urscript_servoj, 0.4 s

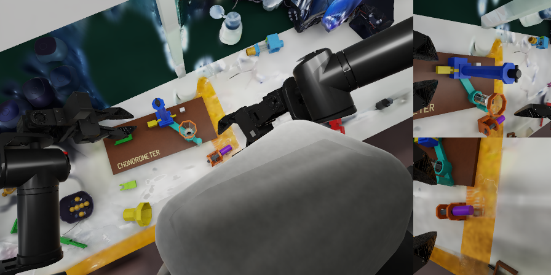R joints 78 -130 -45 -132 128 -27 -12, 253 -67 98, -9 49 -87, -98 -18 0, 70. L joints -10 36 -11 -102 -10 20 -85, 406 169 114, 0 -70 -71, -100 -1 1, 27. Camera 145 34 873, 19 -7 -98, -34 -94 0
servoj([1.3569, -2.2692, -0.7912, -2.3029, 2.2361, -0.4786, -0.2013]) # right
rq_move(62) # right
servoj([-0.1737, 0.6317, -0.1839, -1.7814, -0.1731, 0.3448, -1.4802]) # left
rq_move(181) # left

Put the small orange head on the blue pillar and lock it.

servoj([1.4179, -2.3066, -0.7850, -2.2671, 2.2491, -0.4602, -0.1588]) # right
rq_move(63) # right
rq_move(177) # left
